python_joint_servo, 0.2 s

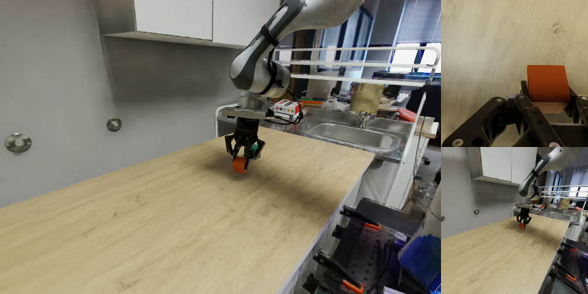R joints -5 17 0 -126 26 130 49, 516 23 53, -12 35 -93, 96 29 -1, 39. Camera 123 564 374, 62 -69 -36, -74 -67 2
arm.servo_j([-0.086, 0.290, -0.001, -2.191, 0.450, 2.263, 0.853])
arm.gripper.move(0.039)

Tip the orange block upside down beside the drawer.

arm.servo_j([0.110, 0.210, -0.057, -2.314, 0.100, 2.503, 1.330])
arm.gripper.move(0.000)
